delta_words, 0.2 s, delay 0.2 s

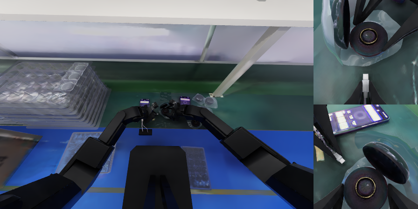R 74 544 257, -73 60 32, 40 0 92, 55. L -4 549 235, 65 71 29, 40 0 -92, 8. Base. Camera 569, 1 87 49, 100 -1 0

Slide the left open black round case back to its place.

R right 0 tipaway 0 close 11 L right 4 down 1 tipaway 0 close 8 B500500500
